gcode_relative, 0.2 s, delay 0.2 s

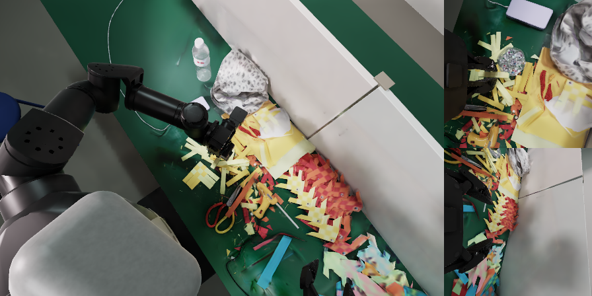R 381 -333 241, 78 23 -58, 28 -96 -1, 92. L 338 144 51, 0 0 -100, 36 -93 0, 17. Camera 233 -11 940, 14 19 -97, 81 -58 0

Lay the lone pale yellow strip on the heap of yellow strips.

T2 G91 G1 X4.7 Y-3.0 Z-7.0 A0.2 B-0.1 C-0.1 S0.0
